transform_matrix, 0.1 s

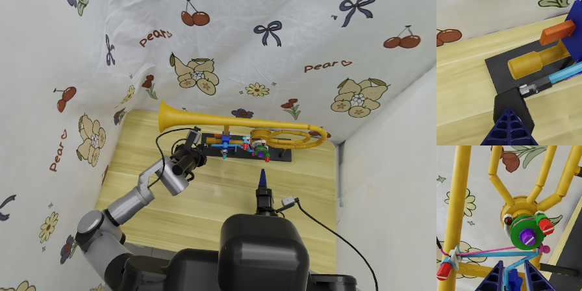R 415 -99 207, 100 -3 -3, -4 -26 -96, 22. L 511 155 161, 69 -25 -68, -34 -94 0, 0. Camera 20 56 1292, 41 2 -91, 7 -100 1
right matrix: -0.017 -0.041 0.999 0.415 -0.964 -0.264 -0.028 -0.099 0.264 -0.964 -0.035 0.207; gripper: 0.022
left matrix: 0.640 -0.344 0.687 0.511 -0.238 -0.939 -0.249 0.155 0.731 -0.004 -0.682 0.161; gripper: 0.000

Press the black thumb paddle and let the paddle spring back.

right matrix: -0.017 -0.040 0.999 0.415 -0.964 -0.264 -0.027 -0.099 0.264 -0.964 -0.034 0.207; gripper: 0.021
left matrix: 0.649 -0.343 0.679 0.508 -0.238 -0.939 -0.247 0.156 0.722 -0.001 -0.691 0.157
